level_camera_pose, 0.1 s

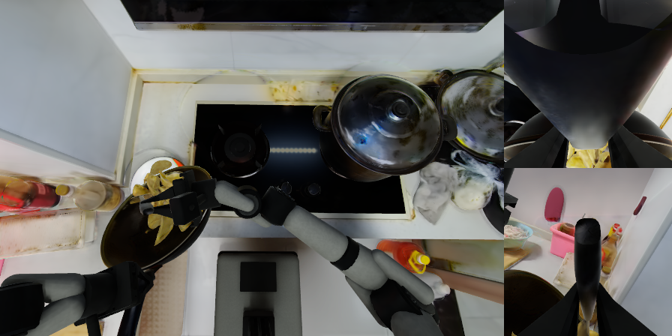R -198 428 38, -98 -1 -19, -18 -34 92, 14. L -214 471 -113, 24 96 -12, -92 18 -36, 31. Camera 763, 0 97 25, 100 0 0
R451607259402499481482466592014 L446618222524596488408518464031

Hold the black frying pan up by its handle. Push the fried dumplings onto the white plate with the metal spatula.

R451609259402499478481458589000 L447618220523596488408518465000
